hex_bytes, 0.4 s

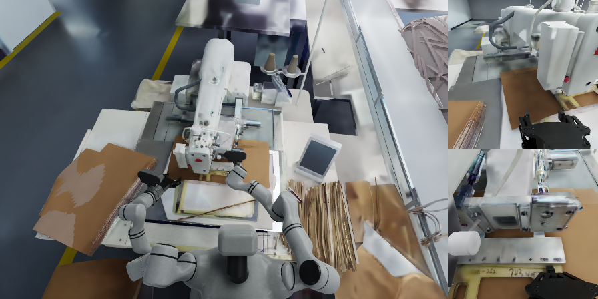R 76 1182 661, 3 87 50, 100 0 -7, 0. L -230 1099 593, 28 59 75, 94 -1 -35, 62. Camera 1201, 1 82 57, 100 -1 0

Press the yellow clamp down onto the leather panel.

7FB7FB813800800800FFF800800800800800800000
